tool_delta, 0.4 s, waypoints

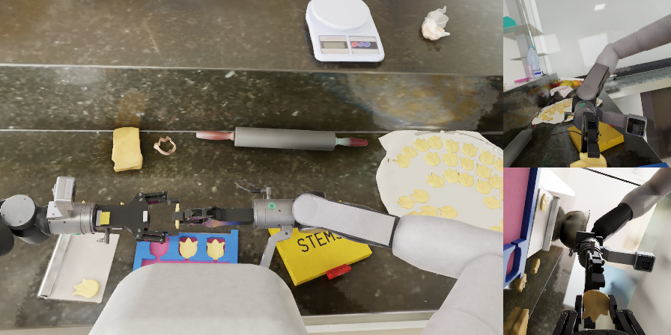R -70 709 364, -100 0 -7, 2 -96 -26, 32. L -89 709 367, 100 1 7, 7 17 -98, 58. Camera 846, 7 82 57, 100 -9 0

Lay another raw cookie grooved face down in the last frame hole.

R501498495504501500498 L498492465501499509472
